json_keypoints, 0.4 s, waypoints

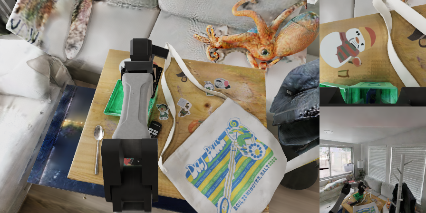R 514 174 40, 47 10 -88, 1 -99 -10, 29. Camera 150 0 750, 42 14 -90, 31 -95 0
{"arm": {"points": [457.7, 162.4, 145.4, 513.3, 198.4, 42.4, 513.9, 149.4, 37.4]}}

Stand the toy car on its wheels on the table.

{"arm": {"points": [451.9, 177.1, 137.4, 503.8, 178.6, 26.5, 505.4, 130.9, 37.4]}}
